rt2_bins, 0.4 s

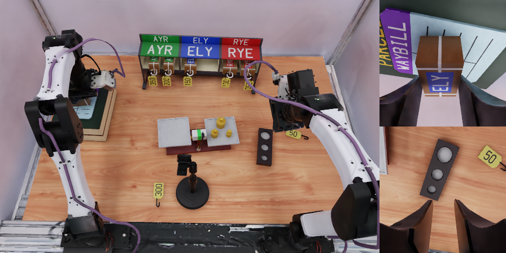R 309 -253 168, 47 10 -88, 22 -98 1, 30. L 435 419 139, 6 6 -100, -99 -13 -6, 44. Camera -164 16 965, 50 1 -86, 2 -100 0

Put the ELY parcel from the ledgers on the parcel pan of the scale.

0 128 128 128 128 128 128 172 115 85 137 122 132 144 167
